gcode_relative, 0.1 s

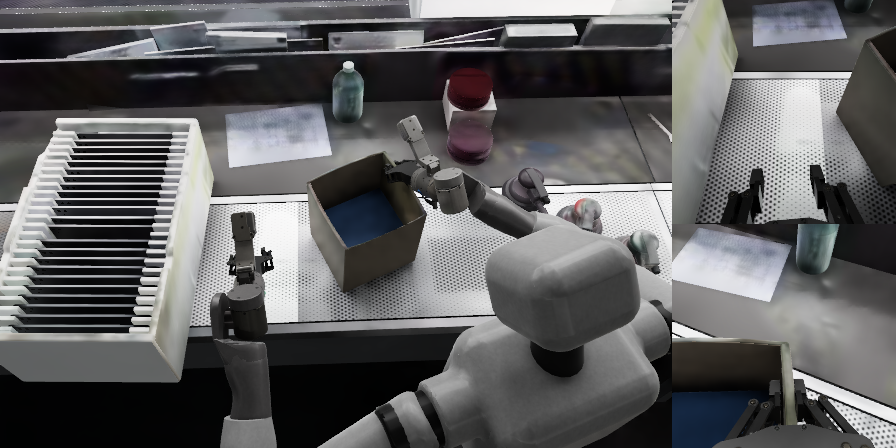R 613 -35 229, 81 10 -58, 13 -99 1, 12. L 466 349 282, 78 -19 -59, -23 -97 0, 40. Camera -171 402 1333, 51 -19 -84, -35 -94 0

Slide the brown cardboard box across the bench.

T1 G91 G1 X-10.4 Y-15.6 Z0.3 A0.0 B-0.2 C-2.6 S0.0
T2 G91 G1 X0.0 Y0.0 Z0.0 A0.0 B0.0 C0.0 S39.8
